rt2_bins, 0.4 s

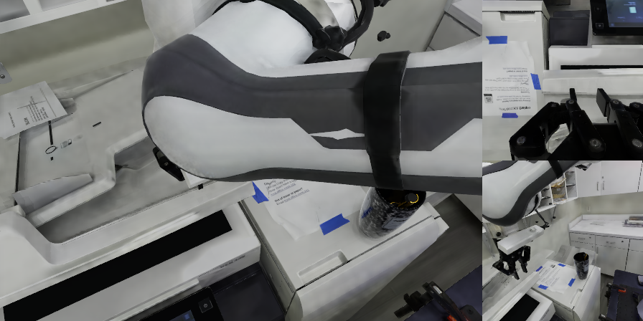R 500 222 242, -1 2 -100, 8 100 2, 34. Camera 235 333 692, 48 -30 -82, -53 -85 0

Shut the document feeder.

0 121 130 92 128 128 129 156
